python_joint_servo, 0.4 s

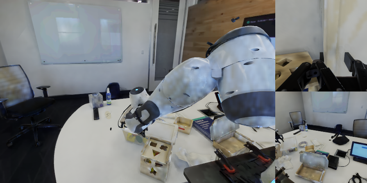R joints 92 65 -51 -108 46 144 149, 501 356 139, 25 -24 -94, 71 -61 34, 46. Camera -148 615 679, 89 -28 -36, -30 -96 2
arm.servo_j([1.613, 1.131, -0.896, -1.889, 0.811, 2.515, 2.603])
arm.gripper.move(0.046)

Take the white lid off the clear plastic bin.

arm.servo_j([1.611, 1.149, -0.875, -1.905, 0.868, 2.561, 2.543])
